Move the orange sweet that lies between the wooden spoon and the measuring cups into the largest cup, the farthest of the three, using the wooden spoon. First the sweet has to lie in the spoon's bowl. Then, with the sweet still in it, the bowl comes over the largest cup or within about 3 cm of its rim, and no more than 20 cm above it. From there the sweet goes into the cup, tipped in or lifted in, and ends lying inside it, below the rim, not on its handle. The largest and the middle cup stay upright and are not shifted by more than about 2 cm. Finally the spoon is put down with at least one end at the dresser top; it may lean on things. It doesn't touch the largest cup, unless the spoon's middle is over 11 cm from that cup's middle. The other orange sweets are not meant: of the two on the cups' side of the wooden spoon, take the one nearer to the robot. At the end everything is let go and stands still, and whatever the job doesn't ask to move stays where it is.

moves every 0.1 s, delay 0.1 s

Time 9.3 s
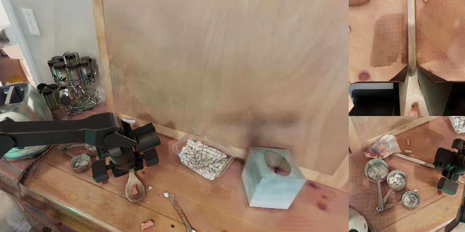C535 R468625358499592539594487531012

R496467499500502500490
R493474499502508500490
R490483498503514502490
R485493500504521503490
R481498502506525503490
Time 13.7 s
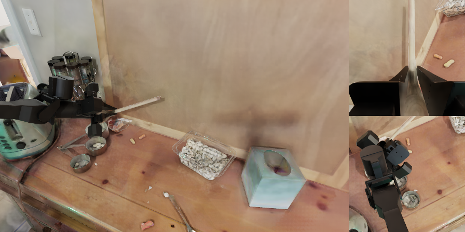C535 R449601402578528556521571433012

R497497496507499495490
R498498499503499498490
hold
hold
hold
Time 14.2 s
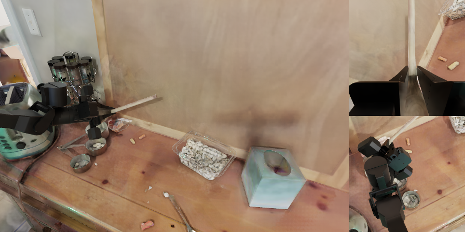C535 R448600401579521558525575438012

hold
R504500493494497501490
R507499487488494502490
R513500478479490503490
R515502472472487504490
R515505468470485504490
R513507468470485505490
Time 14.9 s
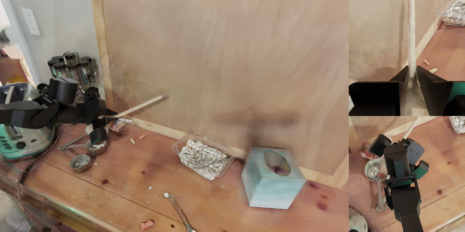C535 R455600389566548558534550420012

R514512467469485505490
R513516467469485505490
R513524467469485505490
R514528468469485505490
R513531469471486505490
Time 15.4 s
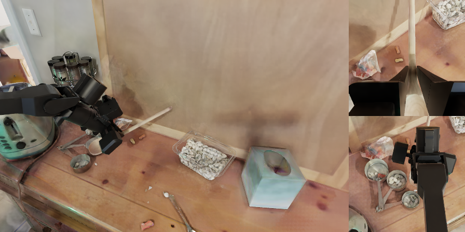C535 R462609374546580539554510416012

R512531469472487505490
R509533475479490504490
R506531482485493502490
R504528491493497501490
R502523498
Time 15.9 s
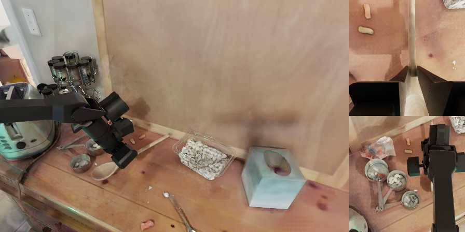C535 R466624363536592517567487427012

R501516501
R500512501
R500505501
hold
hold
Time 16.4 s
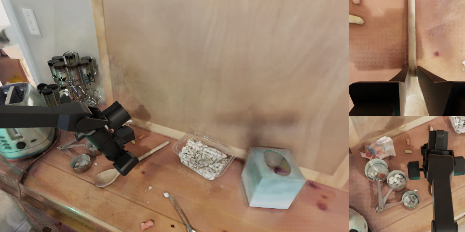C535 R466629364537591517567487427012

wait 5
R500500500500500500521
R500501500500499500521
R500500500500500500519
R499502499
hold
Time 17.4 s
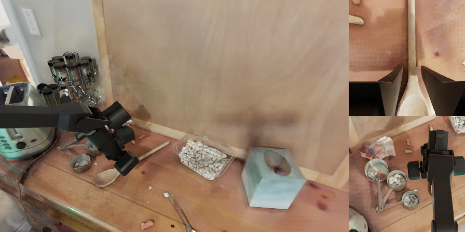C535 R466629364537591518567487427032

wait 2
R496490498
R492481496
R487468494
R483458493
R483459493500500500507
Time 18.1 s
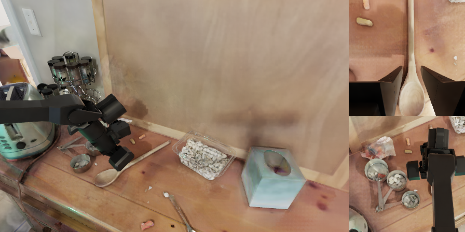C535 R461618361536592518567488427032

R485464493500499500507
R490475495500500500505
R493482497
R497492499
R499497500
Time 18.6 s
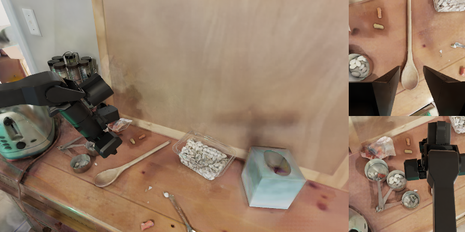C535 R457606359536592518567488427040

hold
hold
hold
hold
hold
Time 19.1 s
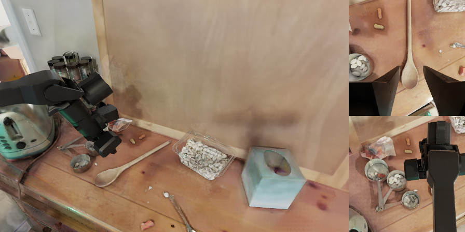C535 R457606359536592518567488427040

hold
hold
hold
hold
hold
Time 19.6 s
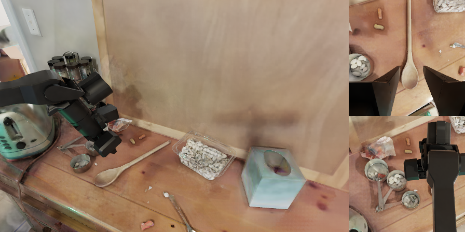C535 R457606359536592518567487427040

hold
hold
hold
hold
hold
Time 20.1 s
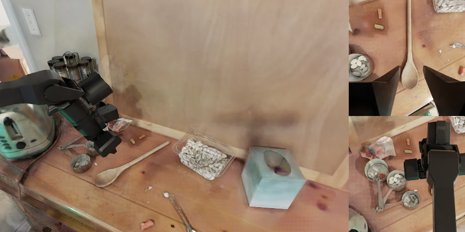C535 R457606359536592518567487427040

done
